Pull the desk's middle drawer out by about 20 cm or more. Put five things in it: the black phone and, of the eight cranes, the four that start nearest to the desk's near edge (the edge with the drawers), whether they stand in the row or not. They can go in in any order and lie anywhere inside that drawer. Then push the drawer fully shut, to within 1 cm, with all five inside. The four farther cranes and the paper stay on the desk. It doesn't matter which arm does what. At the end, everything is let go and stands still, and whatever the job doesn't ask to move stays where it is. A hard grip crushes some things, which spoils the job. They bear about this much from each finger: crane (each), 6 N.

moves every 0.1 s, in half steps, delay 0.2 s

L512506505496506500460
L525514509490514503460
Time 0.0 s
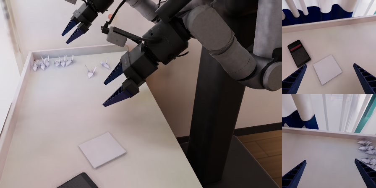C532 R428585478427559465459503591104e531572519 L480587381422562491489501599103e586578398

L545524515484524503460e594482456
L557530519482530503460e615470445
L565536520480532503467
L563534520478530503483
L563534522480530503495
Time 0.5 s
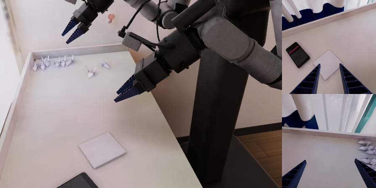C532 R428585478427559465459503591104e531572519 L489591384419559499507512599037e603574391

L562534524480532503500e592440470
L565536520480532503500e584432465
L565538522480532503500
L565542518480530501500
L565542520480530501500
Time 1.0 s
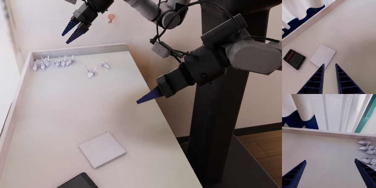C532 R428585478427559465459503591104e531572519 L503598390417555512534532588026e626560385

L565540518480530501500
L567540518480530501500
L567540520480532501500
L567542520480532501500e490424434
L565540520480530501500e483436443
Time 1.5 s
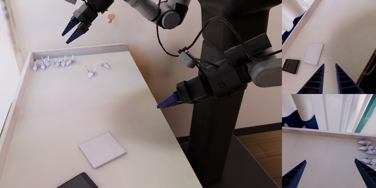C532 R428585478427559465459503591104e531572519 L518607395420555524554550568026e635542373

L567540522480532501500
L565544522482532501500
L563548520480532501500
L550556525482528501500
L534562528484524503500
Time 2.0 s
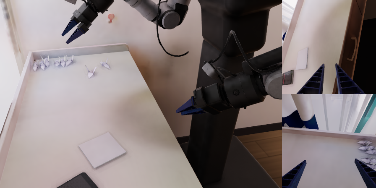C532 R428585478427559465459503591104e531572519 L534616400427558536568562539026e632529362

L524556525488518503500
L507556522492510500500
L493554520496506500500
L489548519
L493540512
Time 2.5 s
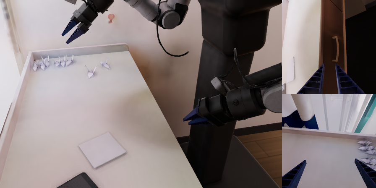C532 R428585478427559465459503591104e531572519 L540630407432561541572566521026e629535362

L495532510498502500500
L496518506
L496514506
L496518506
L496518504
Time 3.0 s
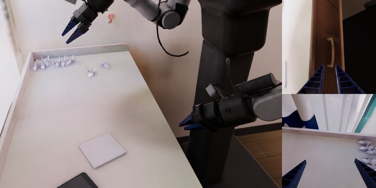C532 R428585478427559465459503591104e531572519 L538637410432561542572567519026e626543364

L496514504
L496512504e501514512
L496514504
L496514500
L496510500
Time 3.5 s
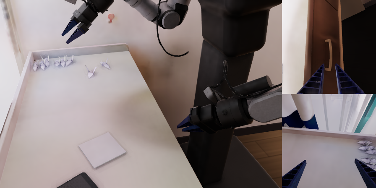C532 R428585478427559465459503591104e531572519 L537640411433561542572567519026e625546365

L500506502
L502504500
hold
hold
hold
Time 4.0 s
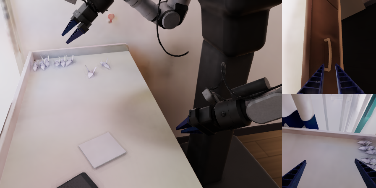C532 R428585478427559465459503591104e531572519 L536642411433561542572567519026e624548366

hold
L485514509
L473524516
L479520511
L484518507
L485518509
L483516509
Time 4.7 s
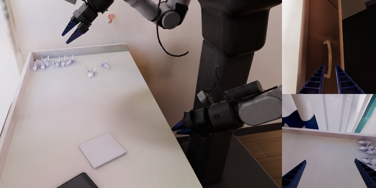C532 R428585478427559465459503591104e531572519 L532646413432561542572567519026e621552368

L488512505
L492510504
L492508504
L492508504
L492508504
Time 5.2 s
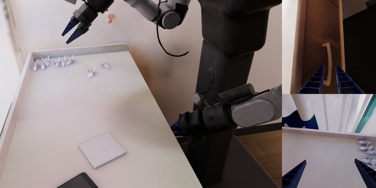C532 R428585478427559465459503591104e531572519 L529649415432561542572567519026e618556369

L494510504
L494508502
L498504500500500500474
L500500500500500500474
L500500500500500500487
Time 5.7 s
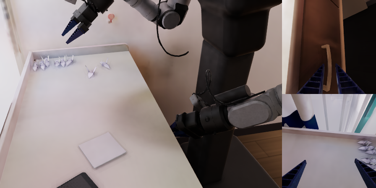C532 R428585478427559465459503591104e531572519 L527650416433561542572567519019e617558370

L502500500500500500492
L502500500500500500492
L500500500500500500492
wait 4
L520500505
L543500511
L563502516
L571500518
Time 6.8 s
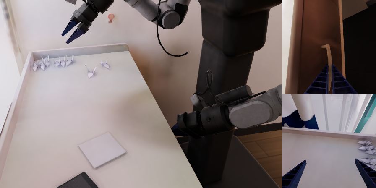C532 R428585478427559465459503591104e531572519 L529650417432560542572567519008e619557371

L571500518
L571502518
L571502518
L571502518e549478543
L573502520e549478547
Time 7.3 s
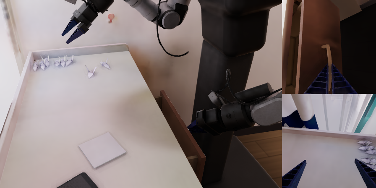C532 R428585478427559465459503591104e531572519 L546650421432560542572567519008e630553377

L575502520
L575502520
L567502518
L559502515
L549502513e524484539
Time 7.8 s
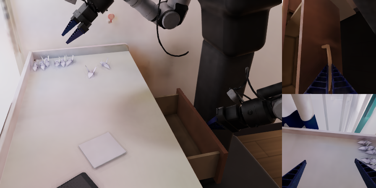C532 R428585478427559465459503591104e531572519 L563650426432560542571568518008e640548387

L541502512e520488539
L535502508
L522502507
L518502505
L518502505
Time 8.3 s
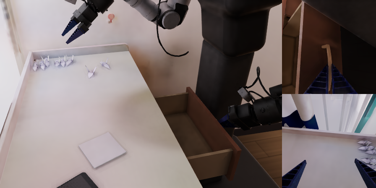C532 R428585478427559465459503591104e531572519 L573650428432560542571567519008e644545394

L520502507
L518502505e509494523
L518502505e510494525
L518502505
L516502505
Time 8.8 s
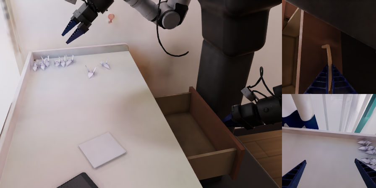C532 R428585478427559465459503591104e531572519 L576650429432560542571568519008e645544396

L512502503
L508502504
L506502502
L506502502
L506502502
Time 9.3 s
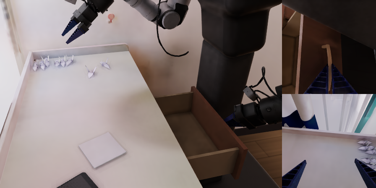C532 R428585478427559465459503591104e531572519 L578650429432560542571567519008e646543398

L506502502
L504502502
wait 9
L502502502500500498518
L502502502500500498518
L502500502500500500514
L494496496
L496500496
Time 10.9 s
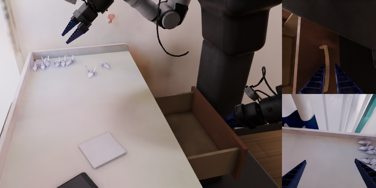C532 R428585478427559465459503591104e531572519 L579651430433561542572566519024e646543398

L498500496
hold
L513484487
L529468478
L524442461
L507424447
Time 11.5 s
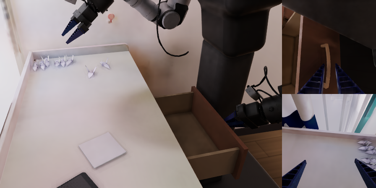C532 R428585478427559465459503591104e531572519 L581649428433561542572567519025e647540397

L486412439
L476406437
L443412451500502500540
L420422465500502500540
L411438485500500504540e481476453
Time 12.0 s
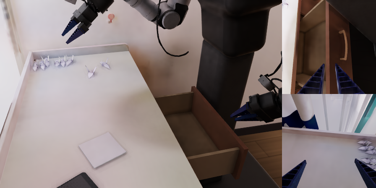C532 R428585478427559465459503591104e531572519 L580630414433562542573566519032e650524386

L424460499500500504540
L426468502500502502533
L446476503502502502518
L446476505502502502505
L440476504
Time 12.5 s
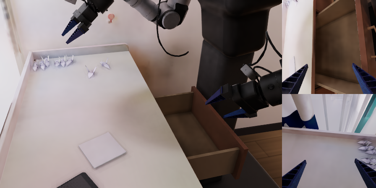C532 R428585478427559465459503591104e531572519 L562619409433562541573566518100e645518374

L426468504
L448476507
L448478505
L446478505
L444476505
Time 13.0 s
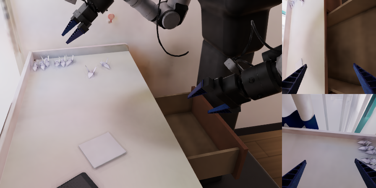C532 R428585478427559465459503591104e531572519 L548614409434562541573566518103e637520364

L458480506
L466484504
L480490505
L484492505
L484492505
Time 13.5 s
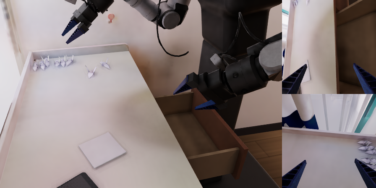C532 R428585478427559465459503591104e531572519 L537610409433562541573566518103e629522357

L482490505
L486490505
L486492505
L486492505
L488492505
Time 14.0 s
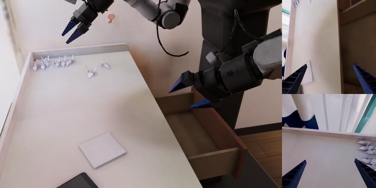C532 R428585478427559465459503591104e531572519 L534609409433562541573566518103e626522355

L490494505
L494496504
L496496504
L498496504
L500496506
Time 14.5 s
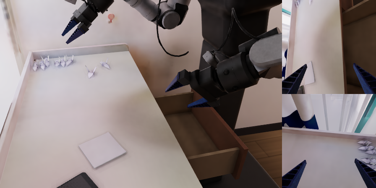C532 R428585478427559465459503591104e531572519 L532608409433562542573566518103e624523354

L500498506
L500498504
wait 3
L498498502e504504504
L496498500502498502500e504504504
L492496498e502504502
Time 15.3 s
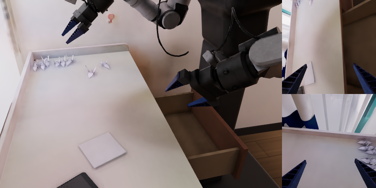C532 R428585478427559465459503591104e531572519 L532608409433562542573566518103e624523354

L492498498502498502500e500504500
L488494499504498504500e498506500
L486494499504498504500e498506500
L482494497504498504500e498508500
L478490497506496506500e498510500
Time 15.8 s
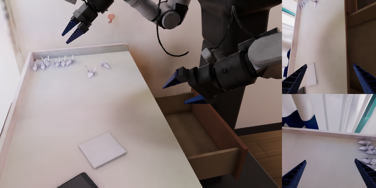C532 R428585478427559465459503591104e531572519 L529605410431558543570567522103e624524354

L478488497508496506500e498510502
L476488497508498506500e496512500
L474486498510498505500e494514500
L472484500510498505500e494514500
L474484502510498505500e494516502
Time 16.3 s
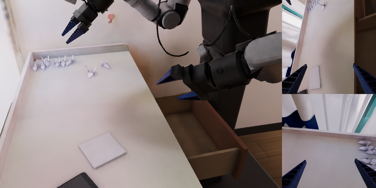C532 R428585478427559465459503591104e531572519 L524602411427551546567569529103e624527354

L474484502512498505500e494518502
L474486502512498505500e494518502
L474486504512500505500e492520502
L476486505514500503500e492520502
L478490505514502501500e492522504
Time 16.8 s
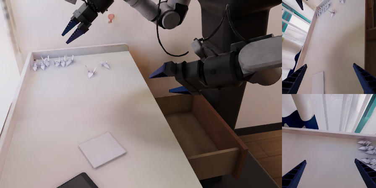C532 R428585478427559465459503591104e531572519 L517597413425542551563568538103e622530354

L478492507512502499500e492524504
L478492505512502497500e492524504
L478492505512502497500e490522505
L480498503512502495500e488522503
L482502503512504493500e486522503
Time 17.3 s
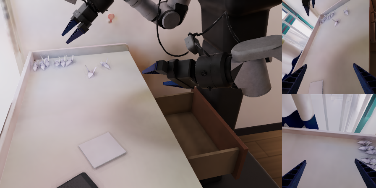C532 R428585478427559465459503591104e531572519 L513594416427535558565561546103e620535355

L482506501510504491500e484522503
L480508499508502492500e484522503
L482512499507500490500e482522503
L482516495507500486500e482520503
L481518491507498484500e480522503
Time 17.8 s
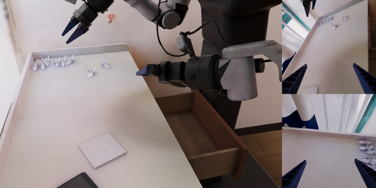C532 R428585478427559465459503591104e531572519 L509595418431535564571550549103e616541356

L479520487505496484500e480520503
L479526485503496482500e480520503
L477528481503494482500e478520503
L477528477501490482500e478520503
L476530473501488480500e478518505
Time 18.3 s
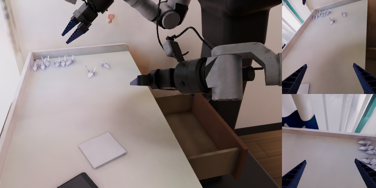C532 R428585478427559465459503591104e531572519 L505601417437543564577534553103e611546356

L474528469501486480500e476520505
L470530464499482480500e474518504
L470530460499480478500e474518504
L469528458499478480500e474518506
L467526452499476482500e474516506
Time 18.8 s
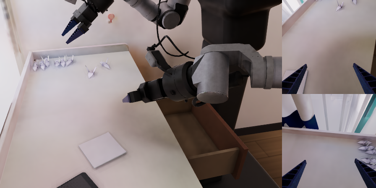C532 R428585478427559465459503591104e531572519 L499609409438556555574519564103e605551357

L469524450499474482500e474516506
L467522446497472482500e472516506
L467518446499470484500e472514506
L467514444499468486500e472512506
L468514440499466488500e474512506
